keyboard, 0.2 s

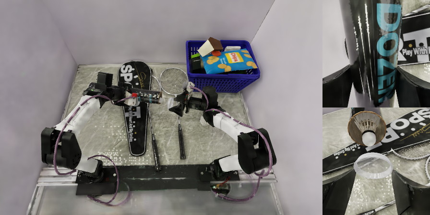R 76 761 487, -93 18 33, 35 8 93, 65. L -164 761 548, 61 64 46, -12 65 -75, 65. Camera 949, 2 85 52, 100 -2 0

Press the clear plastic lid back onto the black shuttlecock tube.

R> a2 r2 w1 x41 L> x41
